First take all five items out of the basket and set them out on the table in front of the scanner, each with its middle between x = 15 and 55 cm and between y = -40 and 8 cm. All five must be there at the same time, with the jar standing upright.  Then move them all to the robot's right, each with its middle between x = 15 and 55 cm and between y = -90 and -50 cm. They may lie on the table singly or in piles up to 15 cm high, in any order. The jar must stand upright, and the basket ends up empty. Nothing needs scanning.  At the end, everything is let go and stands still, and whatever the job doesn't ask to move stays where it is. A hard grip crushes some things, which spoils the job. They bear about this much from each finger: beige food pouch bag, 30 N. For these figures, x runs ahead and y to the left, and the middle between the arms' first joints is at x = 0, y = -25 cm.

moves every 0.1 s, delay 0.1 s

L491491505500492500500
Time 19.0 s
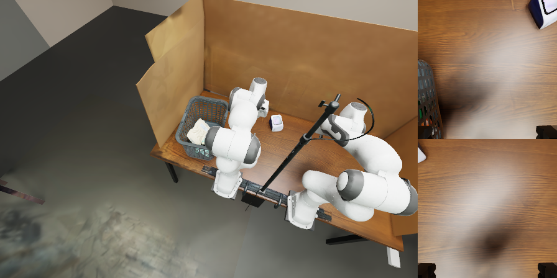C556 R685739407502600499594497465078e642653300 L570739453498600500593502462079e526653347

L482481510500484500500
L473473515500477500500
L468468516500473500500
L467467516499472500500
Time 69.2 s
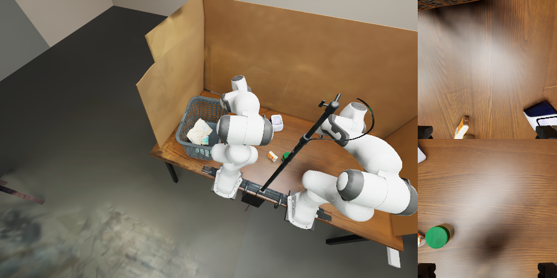C556 R685739407502600499594497465078e642653300 L565745465530595491539497592079e538648360

L462486495497494504500
L460488492497495504500
L458490489497496503500
L453491488497496503500
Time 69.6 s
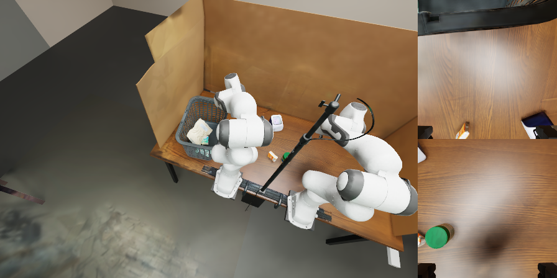C556 R685739407502600499594497465078e642653300 L553742465529596492533497594079e538649357

L460493488497497503500
L459494486497498503500
L458496484497498503500
L453497482497497503500
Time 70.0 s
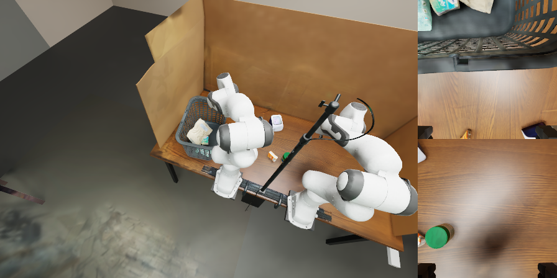C556 R685739407502600499594497465078e642653300 L541740464528596494530498595079e538650354

L461498483497498502500
L461498482497498502500
L459498482497498502500
L454498481497497502500
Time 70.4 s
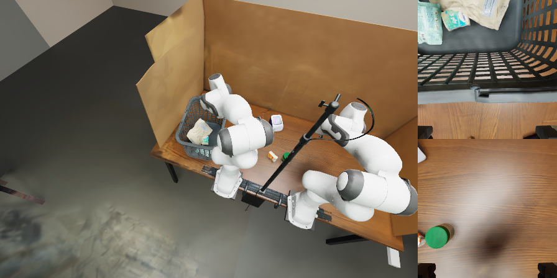C556 R685739407502600499594497465078e642653300 L529739462527596495527498596079e539650353

L462499482497498502500
L461500482497497502500
L460502482497497502500
L455504482497497502500
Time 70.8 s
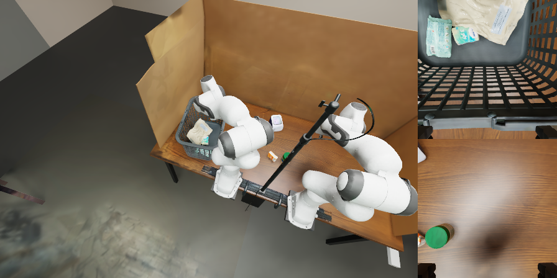C556 R685739407502600499594497465078e642653300 L518739459526596496523498597079e539650352

L463503484497498502500
L465513486497498502500
L466522488497498502500
L463531488497497502500
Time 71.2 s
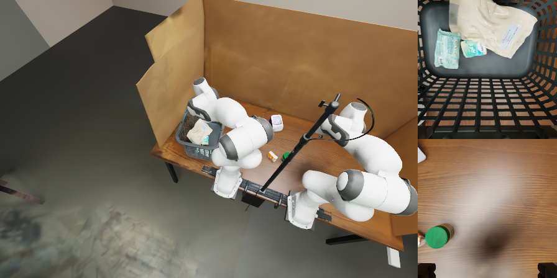C556 R685739407502600499594497465078e642653300 L507740455526597498520497598079e539650352

L470530490497498502500
L477538491496499502500
L484544493496500502500
L487551493496501502500
